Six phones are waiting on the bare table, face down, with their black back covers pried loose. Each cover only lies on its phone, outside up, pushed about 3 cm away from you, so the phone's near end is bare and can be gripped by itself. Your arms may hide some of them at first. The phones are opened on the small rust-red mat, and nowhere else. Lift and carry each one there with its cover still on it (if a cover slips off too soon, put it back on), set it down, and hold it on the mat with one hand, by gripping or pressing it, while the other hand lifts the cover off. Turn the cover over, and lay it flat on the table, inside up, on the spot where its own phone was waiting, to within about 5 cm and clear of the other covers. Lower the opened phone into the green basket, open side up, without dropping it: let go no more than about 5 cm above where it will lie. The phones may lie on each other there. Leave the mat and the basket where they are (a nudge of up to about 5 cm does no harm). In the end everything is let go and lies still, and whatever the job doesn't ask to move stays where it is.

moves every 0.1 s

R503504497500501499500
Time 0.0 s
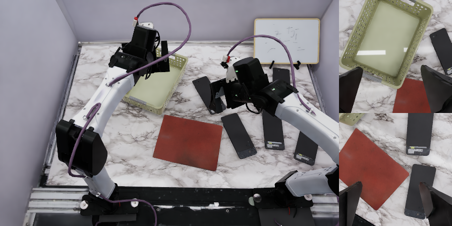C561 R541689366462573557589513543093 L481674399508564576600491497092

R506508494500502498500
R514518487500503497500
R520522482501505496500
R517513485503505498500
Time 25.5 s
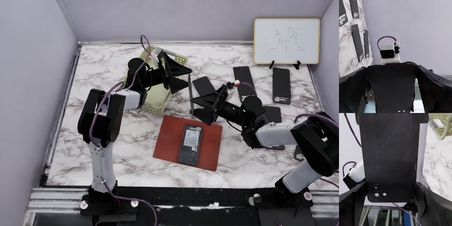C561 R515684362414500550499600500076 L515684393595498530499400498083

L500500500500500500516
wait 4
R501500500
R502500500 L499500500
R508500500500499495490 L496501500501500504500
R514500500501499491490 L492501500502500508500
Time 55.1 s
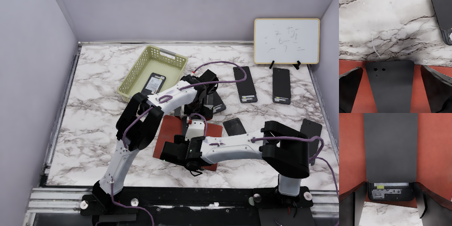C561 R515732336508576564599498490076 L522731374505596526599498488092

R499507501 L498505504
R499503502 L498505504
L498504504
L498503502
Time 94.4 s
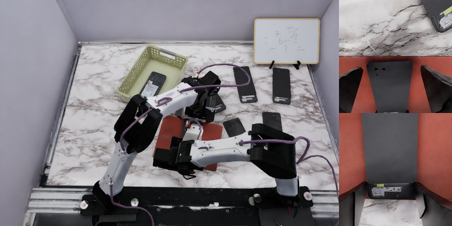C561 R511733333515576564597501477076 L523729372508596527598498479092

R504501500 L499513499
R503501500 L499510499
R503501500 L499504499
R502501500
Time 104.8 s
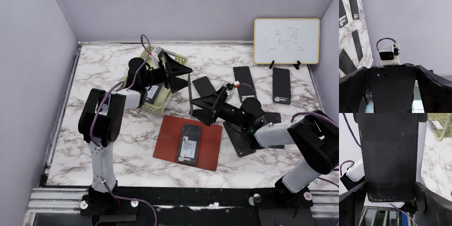C561 R515685362414499551500600502076 L515684394595498530499400497075

R500499500501500500487
R500499500501500500487
R500499500501500500487
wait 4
L500500500500500500518
L500500500500500500518
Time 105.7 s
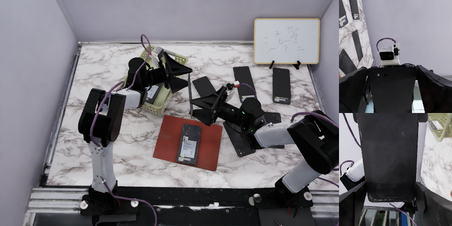C561 R515685362414498551500600503076 L515684394595498530499400497083

L500500500500500500516
hold
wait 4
R501501500 L499500500
R508501500497501497490 L496500500500500504500
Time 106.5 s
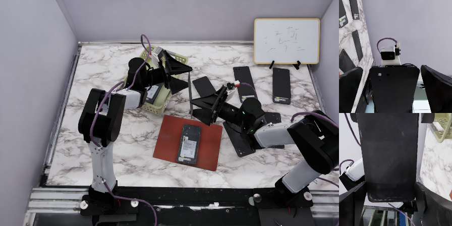C561 R515685362414498551500600505076 L515684394595498530499400497092

R515501500496502493490 L492500500501500507500
R524501499495503489490 L489500500502500512500
R531500497496503485490 L486494500504500514500
R536501496498504484490 L486489500506500515500
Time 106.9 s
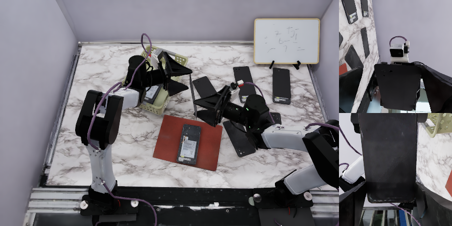C561 R519685361415508552509600499076 L514687393595508530509400499092

R539503496499505483490 L485490502506500516500
R540507493497504482490 L487494501505500516500
R539516489494503481490 L490494500505501516500
R540518486492501480490 L492491497506501516500
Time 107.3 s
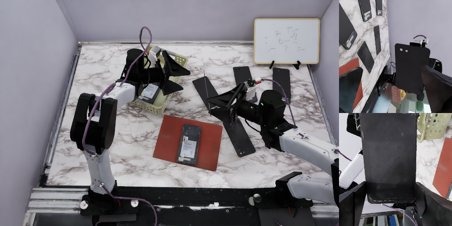C561 R531683361421519559522598498076 L511688393593522530523403498092

R540516485491501481490 L493487496507500516500
R540512484492500481490 L494486493508500517500
R540508483493500482490 L496486490508500517500
R542509480492499481490 L499487486508501518500
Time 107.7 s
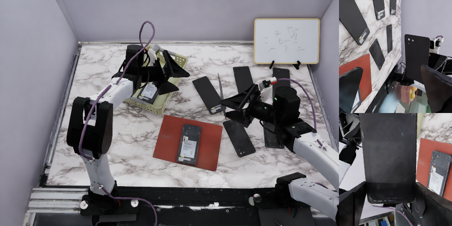C561 R543685359429534562537593492076 L509689391588535531538408496092

R544511479492499481490 L500489483507501518500
R545514477491499480490 L502492478507502519500
R545516475491499481490 L502494477508501519500
R536515475491497484490 L501493481507501516500
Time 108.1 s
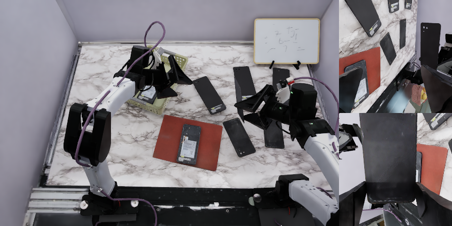C561 R558688357440550563553584484076 L510690384582549531553415493092

R535517474492497485490 L501497482507501516500
R535518474493497485490 L500503481507501516500
R539518475493498484490 L500508478506500517500
R527511479495497489490 L499504483505500513500
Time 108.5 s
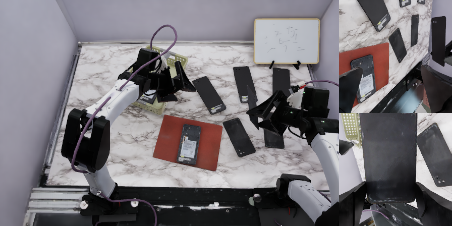C561 R570693353451562561564573476076 L512692379574558532564424489092

R526512480496496489490 L499509482505500513500
R528516481496497488490 L500513482505500514500
R536521481495499486490 L500520478504500516500
R529518483495499488490 L499514482504500514500
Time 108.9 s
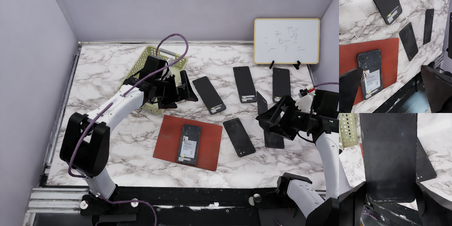C561 R580698350459569560572565474076 L513698373567567533573433487092

R529520483494499488490 L500513482505500514500
R531522482494499487490 L500513483505499514500
R538526481493501486490 L499518481505499515500
R529522482494500489490 L499513485505499513500
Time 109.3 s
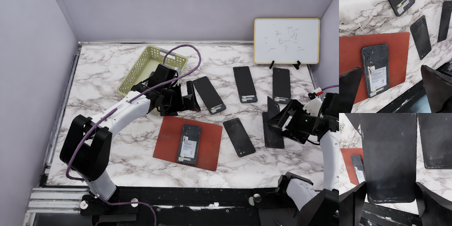C561 R590703348471575559579554470076 L515704367558574534581444485092

R528525481493499489490 L499514484505500513500
R528528479492499488490 L499514484505499514500
R534533477491501487490 L499517482505499515500
R526528479492500490490 L498512486505499513500
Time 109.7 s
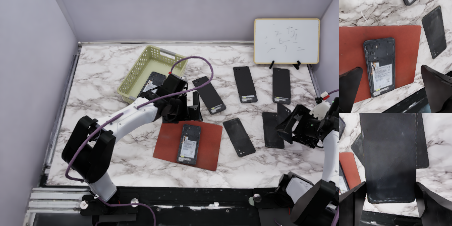C561 R600709345483581557584542465076 L516710361549580535587455482092

R528527481493500490490 L499513486504499513500
R530526483494500488490 L498515486504498514500
R537530483493501487490 L498520483504497516500
R529525484494500489490 L496519485503497514500
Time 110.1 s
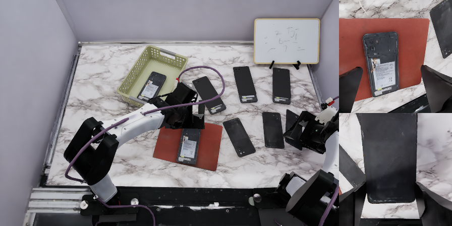C561 R611716341494585553587530461076 L518714356540583538591466479092

R528523486494500488490 L496521486502497515500
R525520487495500488490 L494520490502496515500
R525519486495501488490 L493520492502495515500
R522518486495502490490 L495516492502496514500
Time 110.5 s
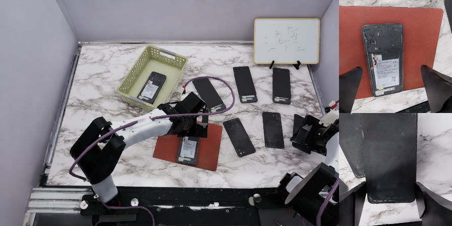C561 R619721339506586550589518459076 L518720351530587540595477478092

R516515488495501493490 L496510494502496511500
R513513490495501493490 L496507497502496511500
R510512490495501494490 L497504499502496510500
R509512489495502494490 L498502501503497510500
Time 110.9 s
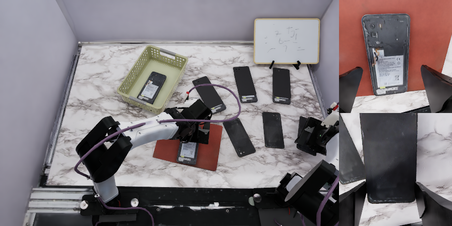C561 R624723338514587548590509457076 L518724348521589539597487479092

R507512489495502494490 L501499502503497509500
R507511489496502494490 L502497502504497508500
R506510490496501494490 L502496502504497508500
R505509491496501495490 L501497502504497507500
